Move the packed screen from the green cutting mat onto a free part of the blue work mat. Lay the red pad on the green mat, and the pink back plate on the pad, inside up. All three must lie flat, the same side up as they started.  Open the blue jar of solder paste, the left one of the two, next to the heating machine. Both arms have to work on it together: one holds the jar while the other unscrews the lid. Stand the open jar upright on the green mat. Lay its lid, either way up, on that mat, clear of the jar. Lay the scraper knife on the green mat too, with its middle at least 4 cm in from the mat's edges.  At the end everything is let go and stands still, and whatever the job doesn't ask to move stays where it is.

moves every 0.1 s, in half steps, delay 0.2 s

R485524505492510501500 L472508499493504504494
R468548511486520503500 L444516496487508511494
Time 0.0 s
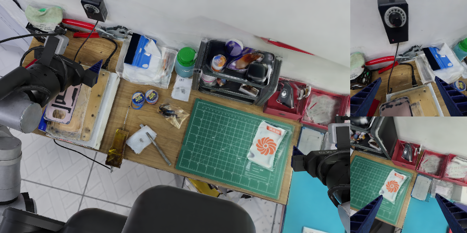C577 R588720284495582558600501507104e606681189 L442722345538558572588500453104e405708239

R452566514480522503500 L404524497481512517500
R446576516476524504500 L386532494473516520500
R444578517476526504500 L370534498472514522500
R446578516478526503500e473528587 L374534496472514522500
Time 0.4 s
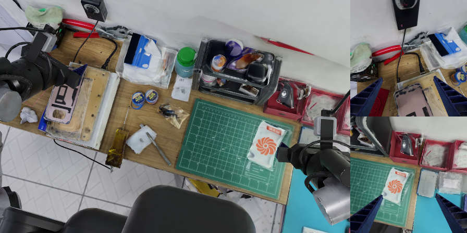C577 R582731286502588548600502491104e606685199 L429726344538569561584502446098e397701243

R454584514478526503500e473520575 L382552496469514521500
R465588510477526501500 L395570496469516521500
R474582505480524503500 L425596498471514520500
R482574502482520504500 L446612502472512518500
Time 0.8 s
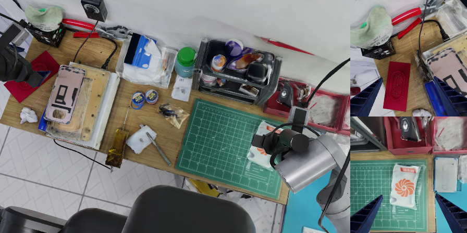C577 R572747289508594533596502471104e600691216 L404736343531586541576503435098e389689253

R496542499490512501500e498494524 L469598502479510513500
R500512500e516478516 L480574503484506510500
R504500501 L494540502493504504500
L501512502
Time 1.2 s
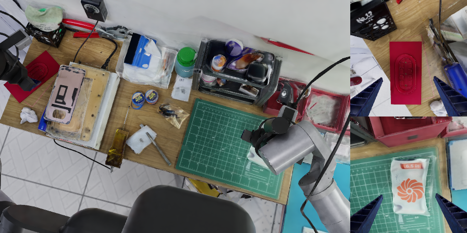C577 R569759289509597522591500460104e595695222 L393756343523594523570501428098e392685264

hold
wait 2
R500502500500500500488 L500502500
R501504502500500500488 L497506499
R501506502500500500493 L497508497
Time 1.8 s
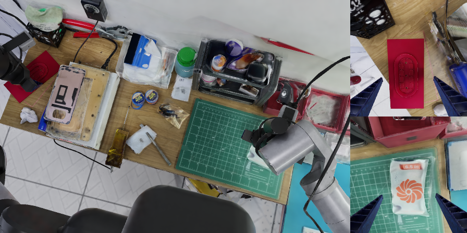C577 R569759289510597522592500460101e596693223 L393759343522595521569500428098e394685267

R499506503e509486508 L497508497
R498504501e511482509 L497508497
R501504502 L497508497e491490499
R498504501 L497508497e489488499
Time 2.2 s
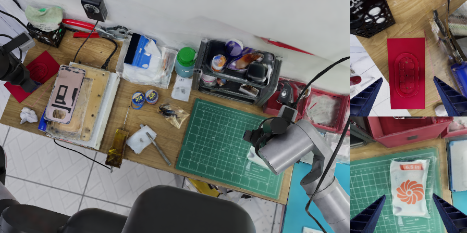C577 R569760290510597522591500460093e597692223 L392760343522595522569500427098e394685267

R498504501 L491508492
R496506501 L496508495
R499506503e504490507 L495506498
R498506501e507488508 L497506497
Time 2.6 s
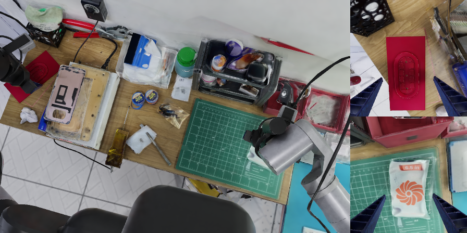C577 R569761290510597522591500460093e598691224 L392761343522595521569500427098e393684267

R501504502 L499506498
R498506501 L499508498
R498506501 L499510498e494490502
R498504501 L499508498e494488502
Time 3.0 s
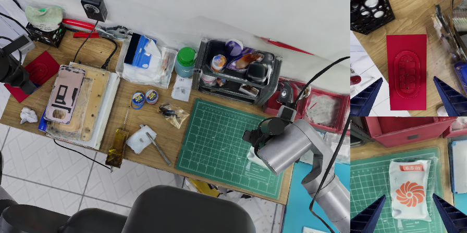C577 R569762290510597522591500460093e598690225 L391762343522595522569500427098e393683267

R498504501 L493506498
R498506501 L500506500
R498508501 L501506502
R498508501e504494505 L502506499
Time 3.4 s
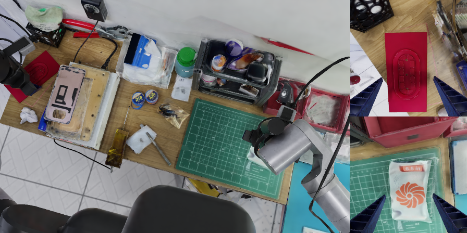C577 R569763290510597522591500460093e598690225 L391764342522595521569500427098e393683267

R499504498e504492505 L502504499
R502502499 L500506500
R498504501 L500508500
R498504501 L502506499
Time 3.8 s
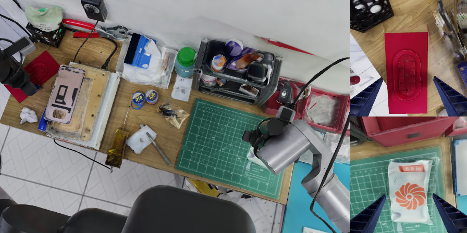C577 R569764290510597522591500460093e599689225 L391765342522595521569500427098e393683267

L503506501e495490504
L500506500e495490504
L495506498
L497506499
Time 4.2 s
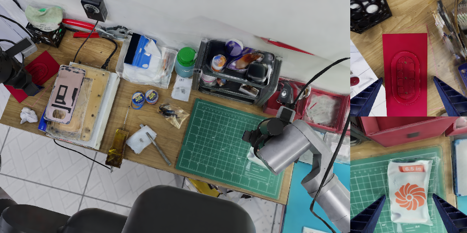C577 R569764290510597522591500460093e599689225 L392766342523595522569500427098e393682268

R500500500 L500500500
hold
hold
hold
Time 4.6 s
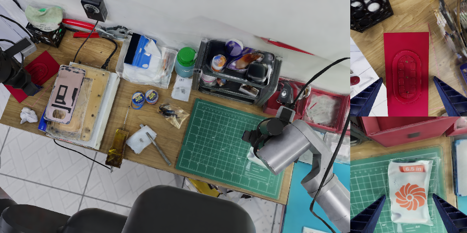C577 R569764290510597522592500460093e599689225 L391766343522595522569500427098e393682268

R500500500500500500460 L497502499500500500474
R500500500500500500460 L497502499500500500474
R500500500500500500460 L497500499500500500486
R500500500500500500460 L497500499500500500492
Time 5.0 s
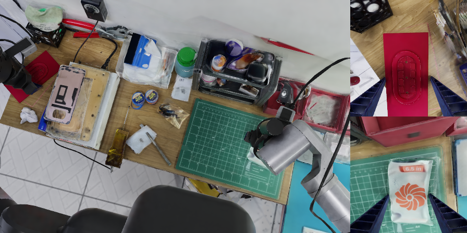C577 R569764290510597522592500460075e599689225 L391766343523595522569500427084e393682268

R500486500500500500460 L499486498500500500492
R500472500500500500460 L499472498500500500492
R501476502 L501476504
R499490503 L501492504
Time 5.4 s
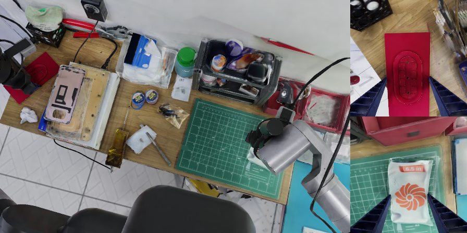C577 R569763290510597522592500460071e599689225 L391765342522595521569500428081e392681267

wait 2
L503498501
L503498501
L503498501
hold
R513478487 L503468501
R527456474 L504438501
R560468448500494500490 L503400501
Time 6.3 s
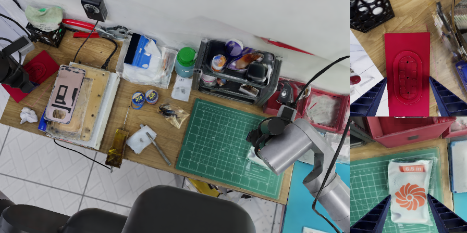C577 R569760290509597522592500460071e600687224 L391762342523595521569500427081e391680267

R582488424500488500490 L508382497
R595502406499488498490 L539390489503510501490
R590502410500488500490 L572412476500520500490
R593504407499490498490 L603456463500526500490
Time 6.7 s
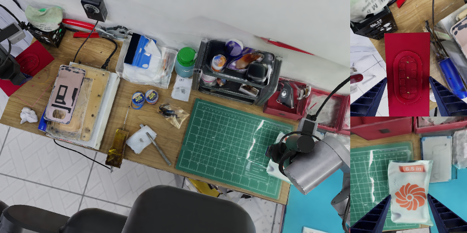C577 R582755278508597523594500465071e609677211 L394742342523595521568500427081e385673264

R596502408499490498490 L615484461503528501490
R583516415497490499490 L626504453500532500490
R577528423497492499490 L624504454498532501490
R546544450 L626504455501532502490
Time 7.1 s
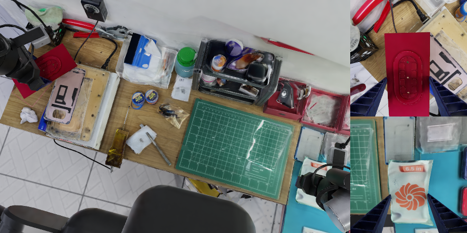C577 R600756260506597524597500474071e615658193 L415733335527595517555500416081e383671262

R525552479 L627502459503532501490
R502534495500500500522 L627504457500532500490
R503510497500500500522 L627502457500530500490
R501502497500500500518 L627506459500530500490
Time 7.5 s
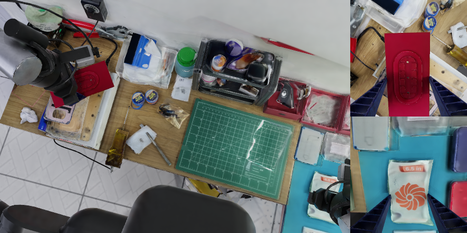C577 R608764252505597524597500477072e615654188 L440734325529595511535500406081e388676265

R503502497 L628508461500530500490
R504478499 L625512464500528500490
R504454499 L626516468502526499490e572514550
R499440503 L627522469500524500490e577512548
